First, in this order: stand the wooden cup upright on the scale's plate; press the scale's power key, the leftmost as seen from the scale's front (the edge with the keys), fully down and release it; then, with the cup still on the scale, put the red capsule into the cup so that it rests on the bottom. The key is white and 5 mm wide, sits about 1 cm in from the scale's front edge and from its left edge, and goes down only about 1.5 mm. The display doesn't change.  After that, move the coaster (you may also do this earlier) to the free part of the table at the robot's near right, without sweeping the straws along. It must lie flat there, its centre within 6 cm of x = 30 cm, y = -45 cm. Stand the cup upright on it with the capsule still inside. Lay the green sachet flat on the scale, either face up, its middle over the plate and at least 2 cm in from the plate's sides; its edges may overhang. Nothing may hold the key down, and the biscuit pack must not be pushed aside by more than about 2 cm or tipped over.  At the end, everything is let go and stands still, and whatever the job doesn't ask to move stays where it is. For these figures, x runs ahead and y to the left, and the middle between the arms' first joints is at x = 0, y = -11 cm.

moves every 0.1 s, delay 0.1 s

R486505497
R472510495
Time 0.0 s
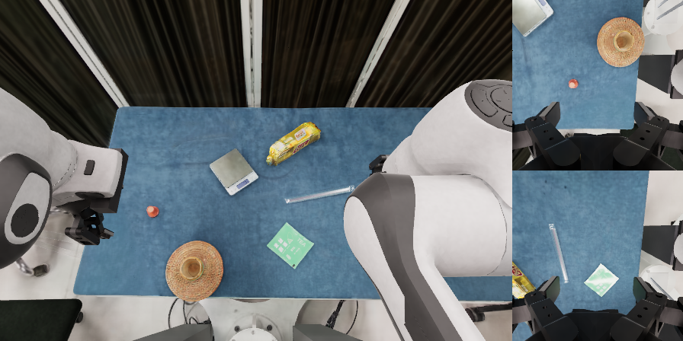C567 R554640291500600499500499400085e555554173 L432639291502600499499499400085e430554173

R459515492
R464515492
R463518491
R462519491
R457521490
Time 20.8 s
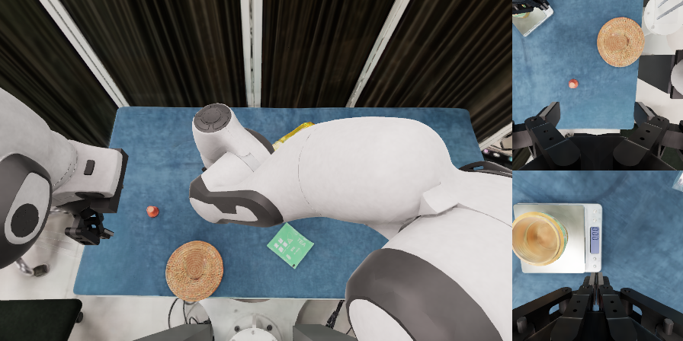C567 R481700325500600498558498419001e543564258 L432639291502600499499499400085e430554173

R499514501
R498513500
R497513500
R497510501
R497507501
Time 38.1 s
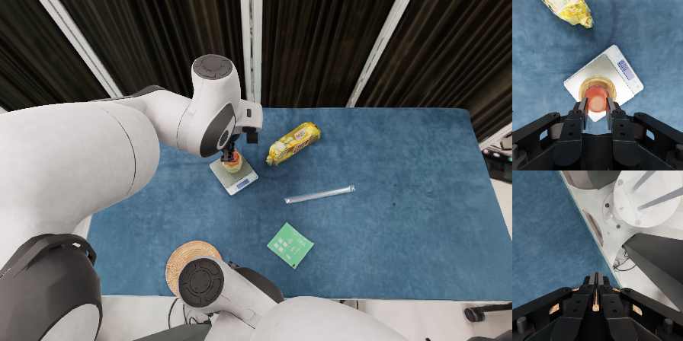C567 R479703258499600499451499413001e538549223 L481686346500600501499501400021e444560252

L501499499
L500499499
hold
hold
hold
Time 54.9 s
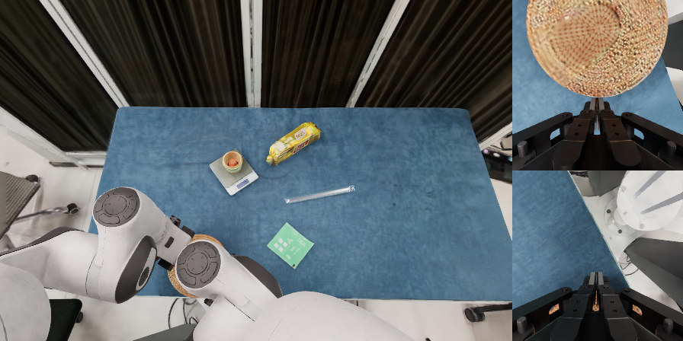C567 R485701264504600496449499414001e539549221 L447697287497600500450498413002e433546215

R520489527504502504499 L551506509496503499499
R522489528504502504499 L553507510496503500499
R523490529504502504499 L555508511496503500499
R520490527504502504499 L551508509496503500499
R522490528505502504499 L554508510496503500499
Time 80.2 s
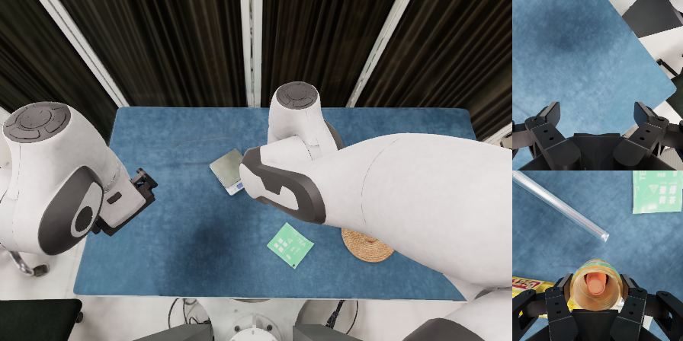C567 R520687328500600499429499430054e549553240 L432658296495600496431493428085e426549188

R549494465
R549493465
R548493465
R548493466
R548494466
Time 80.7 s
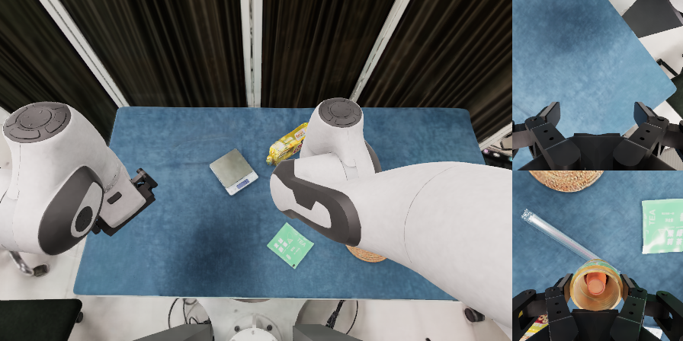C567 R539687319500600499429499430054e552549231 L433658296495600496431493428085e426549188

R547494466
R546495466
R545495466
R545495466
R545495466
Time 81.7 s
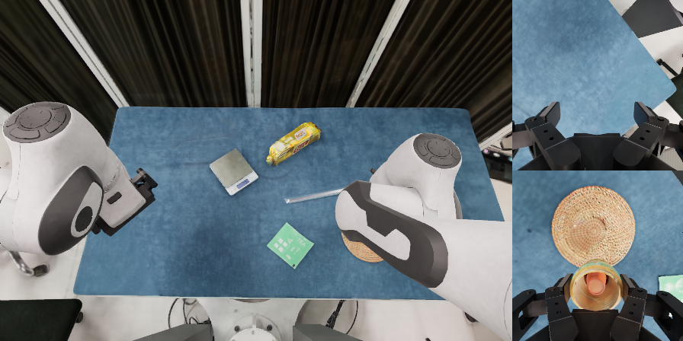C567 R571688302499600500428499430054e557547219 L432658296495600496431493428085e426549188

R528527475
R520537481
R510539487
R505538491
R502531494
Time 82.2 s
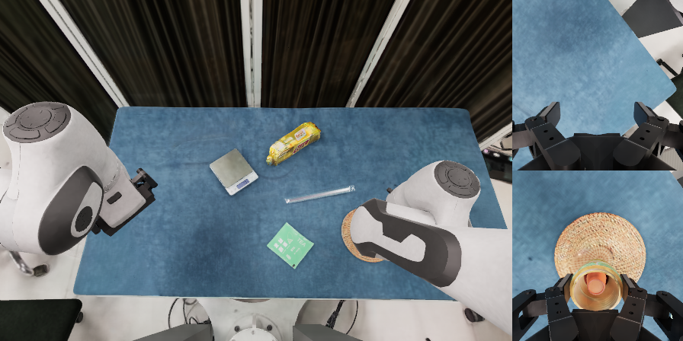C567 R578698297500600501429501430054e560548224 L432658296495600496431493428085e426549188

R501523496
R501516498
R501511499
R500506500
R500504500
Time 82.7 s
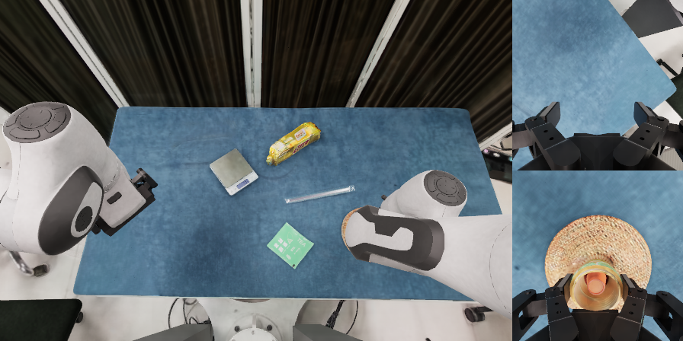C567 R579704296500600500429500430054e561549231 L432658296495600496431493428085e426549188

R500502500500500500526
R500502500500500500526
R500502500499500500526
R499502499499500500519
R499502499499500500510
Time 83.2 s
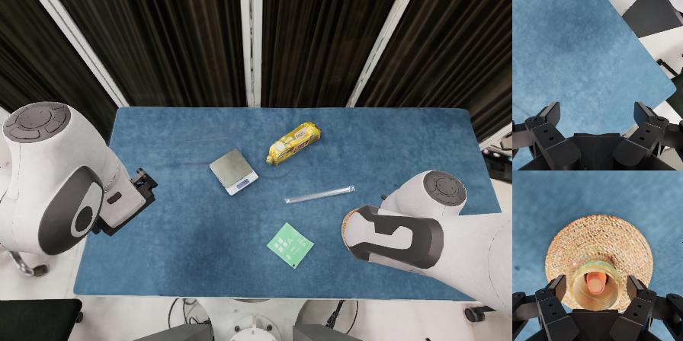C567 R579704296500600500429500430080e561550232 L432658296495600496431493428085e426549188

hold
hold
hold
hold
hold
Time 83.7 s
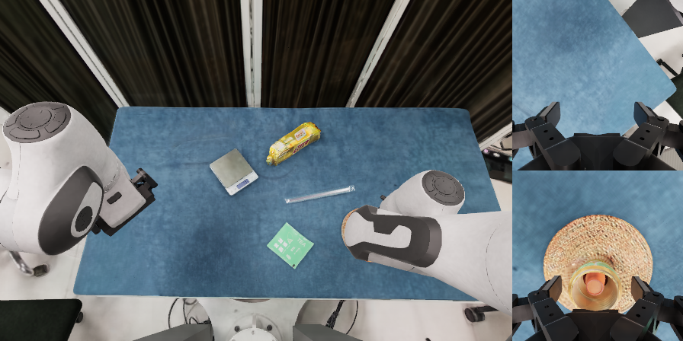C567 R578704296500600500429500429080e561549231 L432658296495600496431493428085e426549188

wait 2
R500490500
R500480500
R500462499
R499446498
R499452497
R499464496
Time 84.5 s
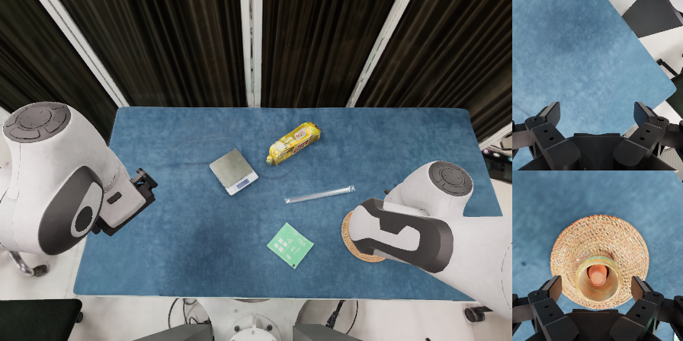C567 R579694298500600499429499429080e560548225 L432658296495600496431493428085e426549188

R499480493
R499492491
R499497490
R499498490
R500497492
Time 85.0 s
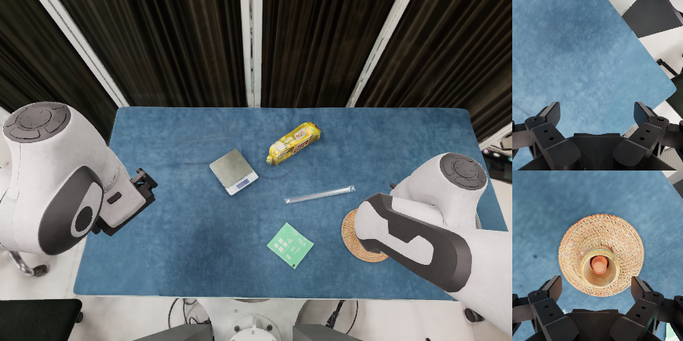C567 R578692297500600499429499429080e559547217 L432658296495600496431493428085e426549188

R500496495
R501496498
R501497499
hold
hold
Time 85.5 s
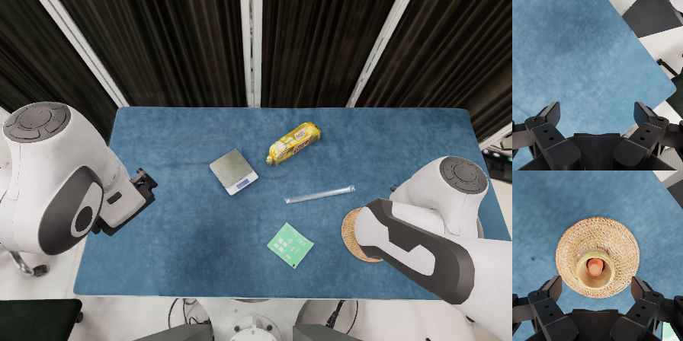C567 R578690296500600500429500430080e559546215 L432658296495600496431493428085e426549188

R502501500
R502502501
R501501501
hold
hold
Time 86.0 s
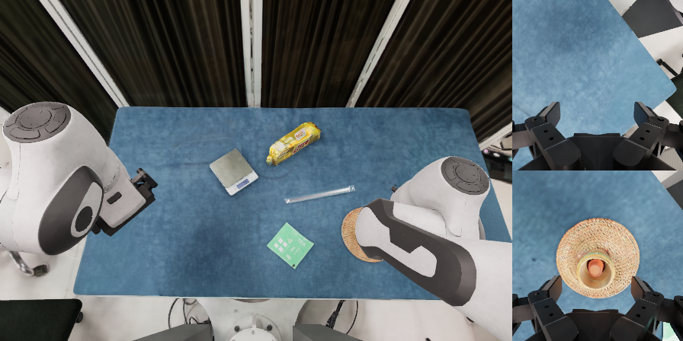C567 R578690295500600500429500430080e558546215 L432658296495600496431493428085e426549188

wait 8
R485502499
R470502496500499500500
R457502494
R462502493
R459500492501500501500
R457498491502500501500
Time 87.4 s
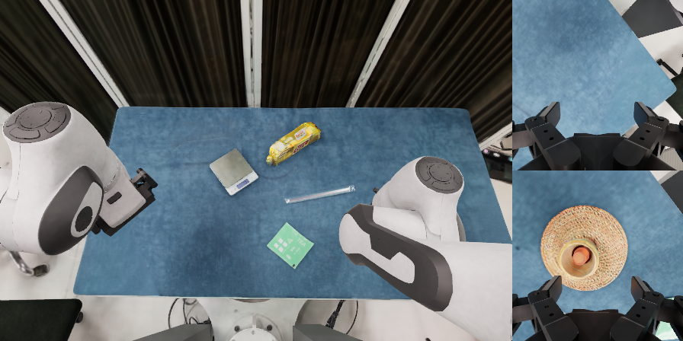C567 R567692294501600498431499428080e557546215 L432658296495600496431493428085e426549188

R452497490503500502500
R461496491503500502500
R459496491503501501505
R458496491503501501505
R452496490503501501500
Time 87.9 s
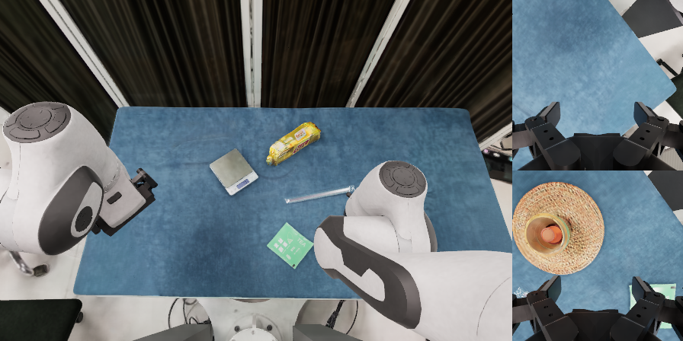C567 R553693292501600497433499426085e554546214 L432658296495600496431493428085e426549188

R462496491503501502500
R461496490503501502500
R460497490504501502500
R454497489504501502500
R462497491503501501500
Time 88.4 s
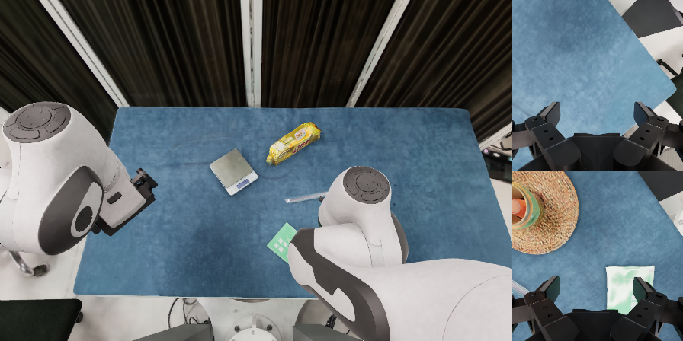C567 R539693290501600497434499425085e552546213 L432658296495600496431493428085e426549188

R462503491503501501500
R463509492503501502500
R461514492503501502500
R469514493502501502500
R478520495
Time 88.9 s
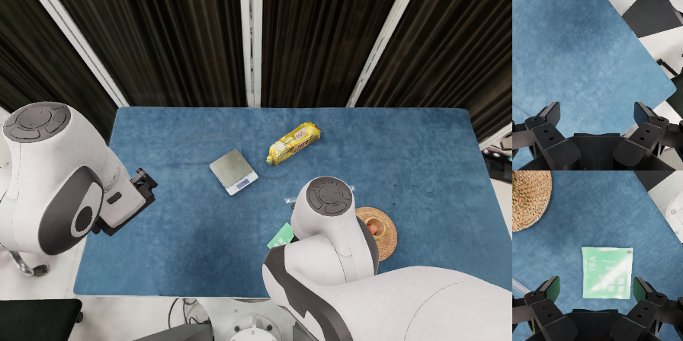C567 R526695287502600499436500423085e550547216 L432658296495600496431493428085e426549188

R487523498
R492524500
R494524500
R494521501
R495517502
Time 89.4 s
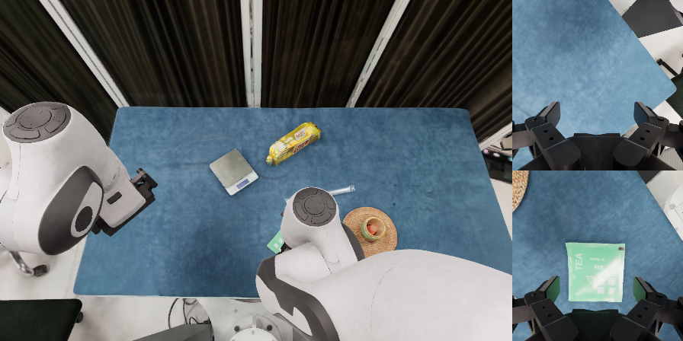C567 R523702285501600499436500423085e548548224 L432658296495600496431493428085e426549188

R496514504
R497512505
R497511505
R498511505
R498508505
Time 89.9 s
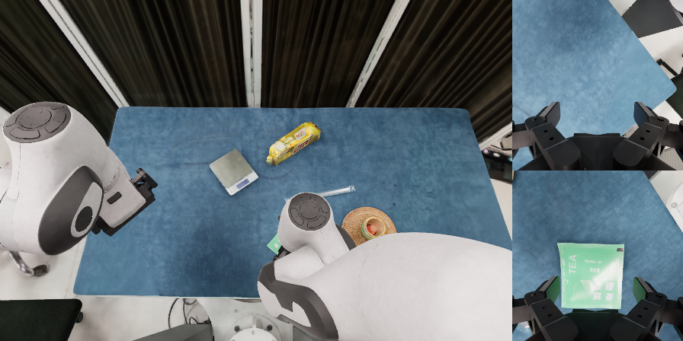C567 R522706285501600499436500423085e547549230 L432658296495600496431493428085e426549188

R499505505
R500503506
R501501506
R501501506
R501501505
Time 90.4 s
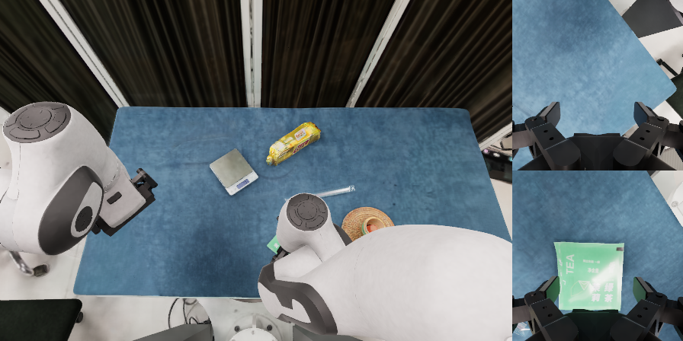C567 R522707286501600499435500424085e547550232 L432658296495600496431493428085e426549188

R501501504
R500501502
hold
hold
hold
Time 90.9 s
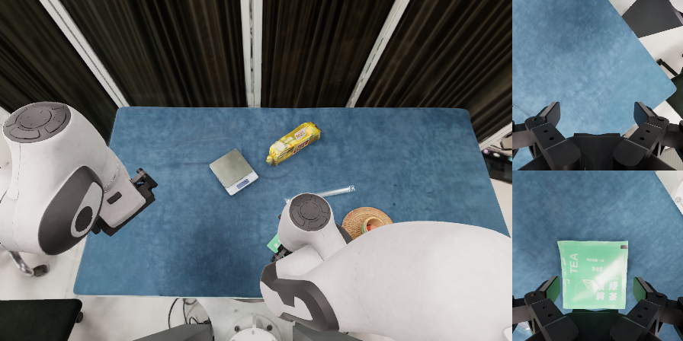C567 R522708286500600500434500425085e547550233 L432658296495600496431493428085e426549188

hold
R499503500500498500500
R498506501
R497509501
R497511500
R497512500
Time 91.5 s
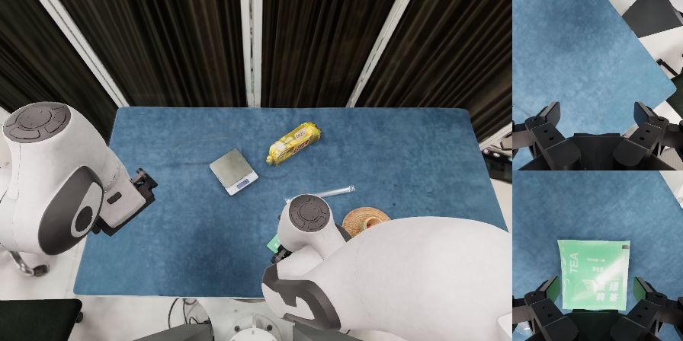C567 R522709287500600500436500423085e547551235 L432658296495600496431493428085e426549188

R497512500
R497511500
R498510500
R498509500
R498508500
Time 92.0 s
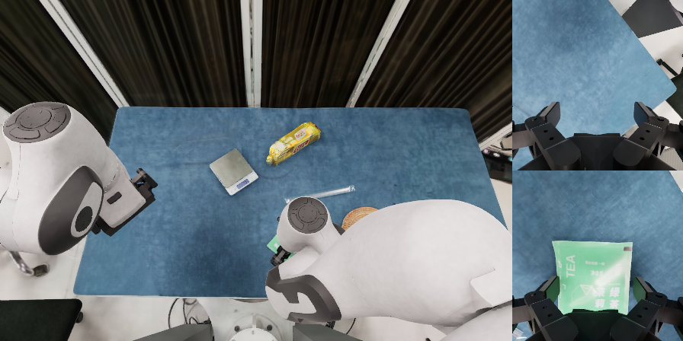C567 R522713287500600500436500423085e546553240 L432658296495600496431493428085e426549188

R498505500
R498504500
R497503499
R497502499
R497502499
